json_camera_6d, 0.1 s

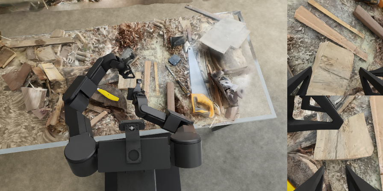R -74 -38 1277, -33 -42 84, 92 5 39, 38. L -78 -145 1290, 62 34 71, 35 68 -64, 84. Camera 1292, -1 -29 -96
{"right": {"position": [-0.074, -0.038, 1.277], "rotation": [0.203, -0.906, -0.371, 0.921, 0.048, 0.386], "gripper": 0.038}, "left": {"position": [-0.078, -0.145, 1.290], "rotation": [0.703, -0.644, -0.301, 0.353, 0.684, -0.638], "gripper": 0.084}}

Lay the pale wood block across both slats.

{"right": {"position": [-0.074, -0.037, 1.283], "rotation": [0.205, -0.904, -0.375, 0.922, 0.049, 0.385], "gripper": 0.038}, "left": {"position": [-0.077, -0.143, 1.296], "rotation": [0.701, -0.645, -0.303, 0.354, 0.684, -0.638], "gripper": 0.084}}
